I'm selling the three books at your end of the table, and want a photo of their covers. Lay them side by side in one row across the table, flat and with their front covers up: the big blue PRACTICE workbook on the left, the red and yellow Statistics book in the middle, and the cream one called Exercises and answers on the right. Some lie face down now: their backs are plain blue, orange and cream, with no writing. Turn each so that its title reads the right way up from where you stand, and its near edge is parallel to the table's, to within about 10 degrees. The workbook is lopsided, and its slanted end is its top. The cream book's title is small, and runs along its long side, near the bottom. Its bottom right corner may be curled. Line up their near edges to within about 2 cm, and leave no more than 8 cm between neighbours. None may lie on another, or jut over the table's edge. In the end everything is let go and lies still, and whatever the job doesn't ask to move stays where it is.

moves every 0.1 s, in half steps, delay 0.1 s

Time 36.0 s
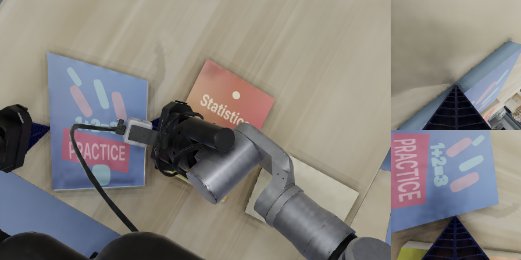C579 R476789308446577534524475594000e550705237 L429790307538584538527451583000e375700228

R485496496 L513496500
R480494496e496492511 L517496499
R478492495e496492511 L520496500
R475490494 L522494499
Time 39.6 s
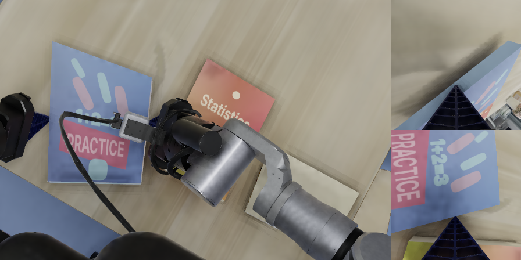C579 R478784309452580537531476592000e552703238 L431783312537585536534451580000e374699233

R476474524503520516500 L546494556499526494500
R474472525505518515500 L544496552499524494500
R474474525507516515500 L542498544497524495500
R472476521504514514500 L542496543497522495500
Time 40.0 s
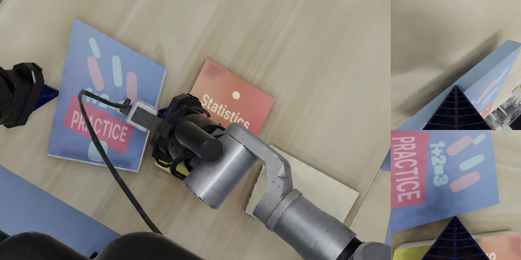C579 R481784313455577545547477585000e552706236 L435783324543585529548451573000e373700251

R471474524504514514500e487506501 L541496541499522494500e524516562
R472474526506516513500 L542496538497522493500
R472476526506514513500 L544496537497520493500
R471476522506512513500 L543496535497520495500
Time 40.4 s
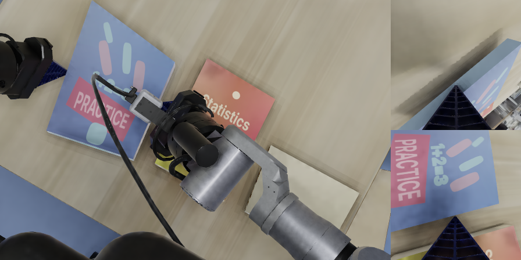C579 R482784317459575552558478578000e550708234 L439783334547585523558451565000e377702264

R474476525508512512500 L542498529496518495500
R473480523506512513500 L541500527495518494500
R472492520505508511500e484502508 L537512514497514493500
R470502516507504510500e483500510 L531526506497508495500
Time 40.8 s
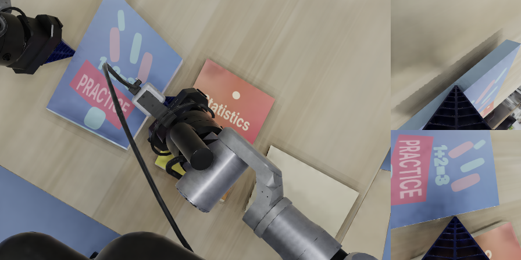C579 R483785320463573557567479571000e547710232 L442783343549585517565451558000e383703275

R472506511505498506500 L527530492496506495500
R470502507503498507500 L526522490495504494500
R479496507505498506500 L518512492495502494500
R486492504505496506500 L511506495496502495500
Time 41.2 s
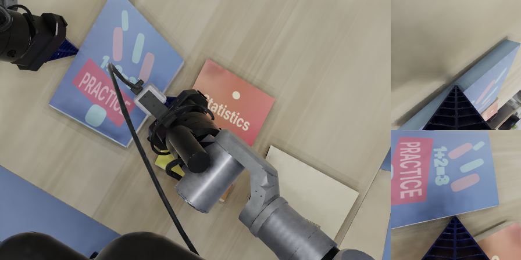C579 R483789321463572558569479570000e546711233 L443789344550585516566451557000e387705278

R498492501503496505500 L503500501497502495500
R513492499 L494496505
R516476497 L488480508
R519464493 L485464511
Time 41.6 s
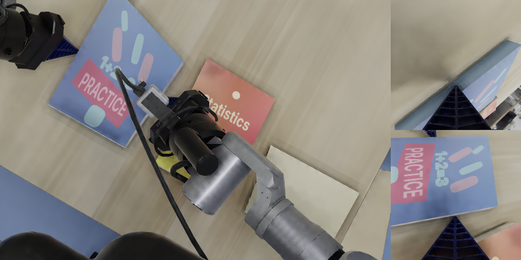C579 R483788320460570559568480571000e548710232 L442788345552584514565450557000e387705279

R519438493 L487442510
R523422492 L488430508
R535432486503500501540e560466492 L488440508500502500540
R545446477503500501540e563466484 L491458504500502500540
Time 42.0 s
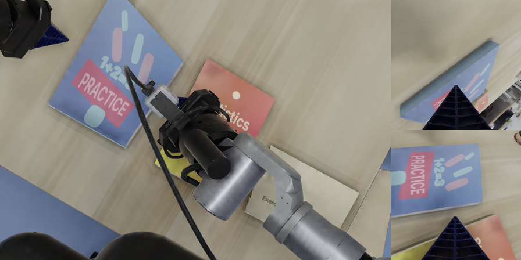C579 R488777318460570559568480570005e557707230 L439777347552584514565450557005e383700280

R547464474500500500540 L492472502500500500540
R546468470500500500540 L492478502500500500540
R557472471500500500540 L494482501498500501540
R562476467500502500540 L495482503498500501540e500500500
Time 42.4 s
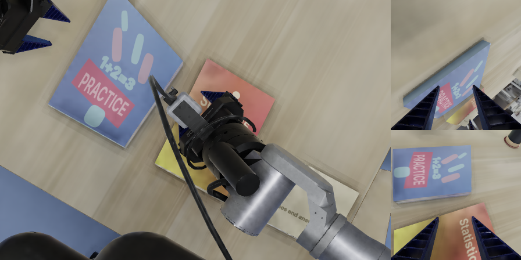C579 R498769312460570559568479571066e568701226 L437771348552584514566450557066e381697280

R539482480500502500526 L496488502499500498526e502504499
R538484478501500502511 L500488504501500497511
R553480471 L496488502
R568482466 L493486503
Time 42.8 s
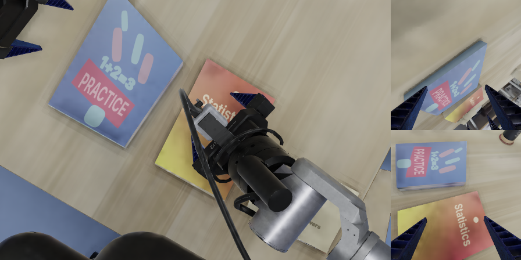C579 R508766307460570559568480571099e576696219 L436768349552584514565450557100e380696280

R537484481 L495490503
R539488480 L495490503
R551484472 L495488503
R569488464 L493486503
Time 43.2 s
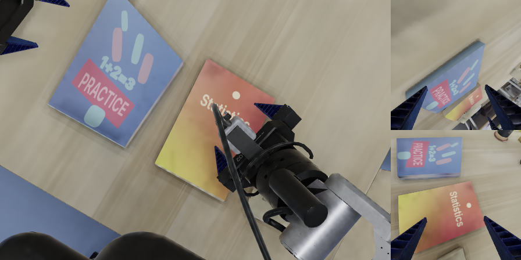C579 R518763301459570559568479570099e583690212 L434766349552584514565450557100e380695280

R539492475 L494492501
R541494475 L494492501
R546492470 L494490501
R556496472 L493490503
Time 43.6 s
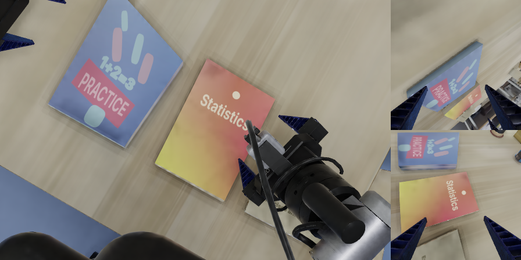C579 R528762296459570559568480570099e588683205 L433763350552584514565450557100e379694281

R536494479 L495494503
R525496486 L496496502
R519496489 L498496501
R519496489 L498494501
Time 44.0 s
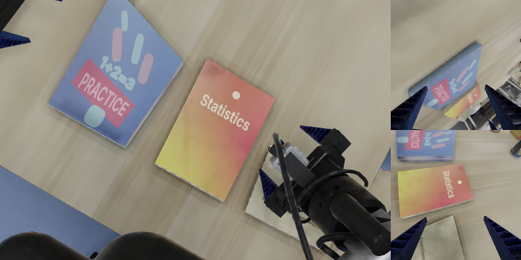C579 R535761292460570559568480570099e591677200 L432762350552584514565450557100e379693281

R522498490 L498494501
R518498492
R517498494 L500498500
R515498495
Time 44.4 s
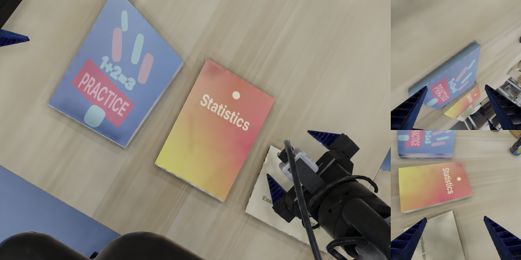C579 R538761289459570559568480570099e592674199 L432761351552584514565450557100e378693281

R515498495 L498498501
R515498495
R514498496 L500496500
R508498498
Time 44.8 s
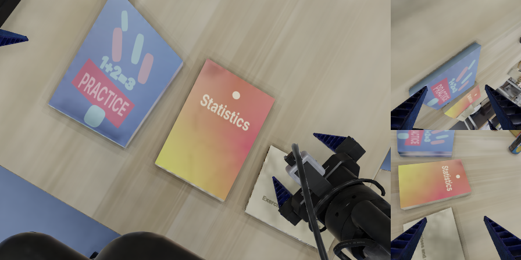C579 R540761288459570559568480570099e592673198 L431761351552584514565450557100e378693281

R504498500
hold
hold
hold
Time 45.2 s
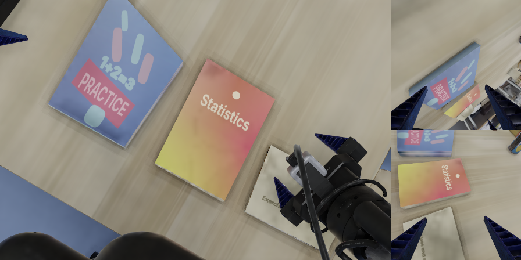C579 R541761288460570559568480570099e592672198 L431761351552584514565450557100e378692281

hold
hold
hold
hold
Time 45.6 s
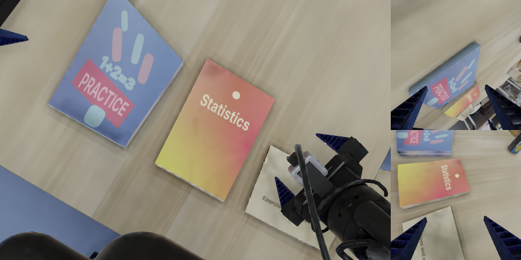C579 R541760288460570559568479570099e592672198 L431761351552584514565450557100e378692281

hold
hold
hold
hold
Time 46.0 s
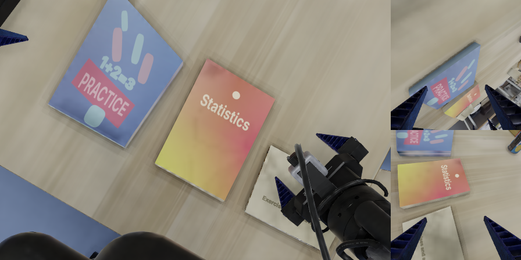C579 R541760288460570559568479570099e592672197 L431761351552584514565450557100e378692281

hold
hold
hold
hold
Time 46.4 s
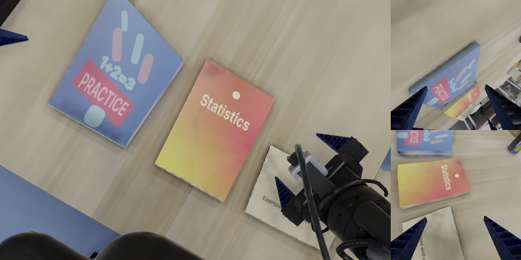C579 R541760288460570559568479570099e592672197 L431761351552584514565450557100e378692281

done
